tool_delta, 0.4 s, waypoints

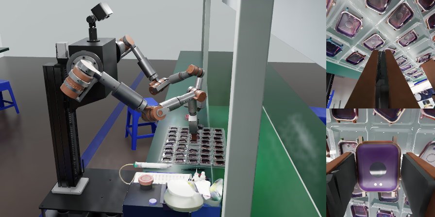R 178 801 1740, 9 98 16, -10 17 -98, 37. L 175 753 1907, -20 90 -39, 66 -17 -73, 0. Camera 874, 0 34 94, 100 0 0

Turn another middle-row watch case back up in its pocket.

R495512540481499499488 L515488525528528566500
